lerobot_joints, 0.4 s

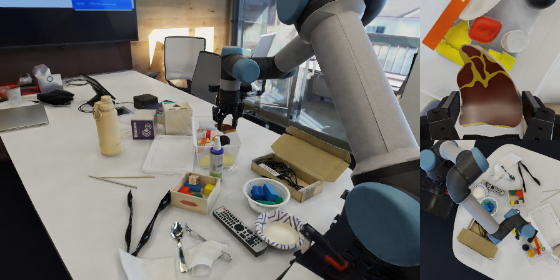R joints -205 -44 77 -124 -90 -15, 722 -185 180, 0 0 -100, -18 -98 0, 59. Camera 34 550 618, 65 -61 -45, -67 -74 3
{"j1.pos": -204.8, "j2.pos": -44.0, "j3.pos": 77.4, "j4.pos": -123.6, "j5.pos": -89.8, "j6.pos": -14.6, "grip.pos": 69}

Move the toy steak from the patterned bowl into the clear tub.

{"j1.pos": -204.6, "j2.pos": -33.8, "j3.pos": 62.1, "j4.pos": -118.6, "j5.pos": -89.8, "j6.pos": -16.4, "grip.pos": 23}
